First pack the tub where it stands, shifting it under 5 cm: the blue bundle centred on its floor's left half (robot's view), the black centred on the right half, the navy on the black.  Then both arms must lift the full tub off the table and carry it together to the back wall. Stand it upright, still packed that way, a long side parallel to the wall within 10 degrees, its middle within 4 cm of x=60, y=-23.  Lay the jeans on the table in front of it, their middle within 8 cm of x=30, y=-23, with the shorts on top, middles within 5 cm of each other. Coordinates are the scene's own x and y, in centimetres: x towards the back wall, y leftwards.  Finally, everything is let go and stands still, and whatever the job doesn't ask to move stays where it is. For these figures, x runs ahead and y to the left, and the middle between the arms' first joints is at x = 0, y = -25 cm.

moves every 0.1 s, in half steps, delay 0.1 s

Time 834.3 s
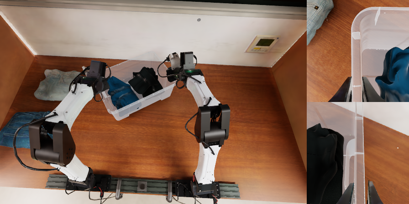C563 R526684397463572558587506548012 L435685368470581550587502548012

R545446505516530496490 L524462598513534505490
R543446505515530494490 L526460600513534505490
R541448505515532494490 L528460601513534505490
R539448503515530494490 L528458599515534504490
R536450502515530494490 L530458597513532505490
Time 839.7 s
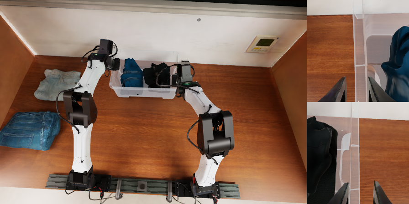C563 R544682387507571570600493497024 L448691407498582557600505496024

R500406436502496516518 L494358448515496490518
R518440417486496514509 L481386426507492491509
R537458419480496515500 L460424416501488490500
R543452436486494518500 L445438428505484489500
R542458449488492520500 L438456433505482489500
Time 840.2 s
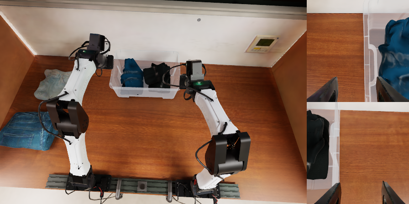C563 R553671374511577562599491494041 L444676395497581558600504499042

R516466464494488519500 L458466453507486491500
R514466464492486519500 L462468454507488491500
R519466457488486520500 L460468448507486491500
R533464454488488520500 L446466440505484491500
R516464468496488519500 L460460454507486491500
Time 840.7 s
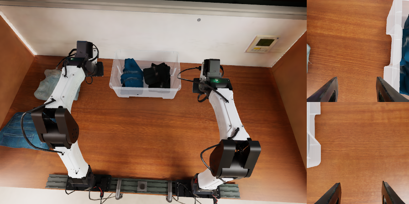C563 R568671363510588546599492493041 L431677383491584554599503511042

R512466468496488519500 L463462456509486491500
R517468460492488519500 L460470450507486491500
R533468456488490518500 L448474440505484491500
R517472472494490517500 L461468456507488491500
R515480476494490517500 L465468458509488491500
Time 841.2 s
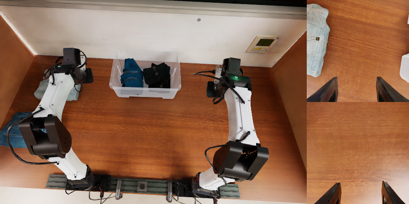C563 R580667353509593536599493493041 L419677373486585551598503521042

R520494467486490520500 L464474452507488491500
R535498459482492520500 L453478441507486491500
R519498478490492517500 L467474458509490491500
R507498487496490517500 L469472457509492491500
R501498490496490519500 L466476454507492491500
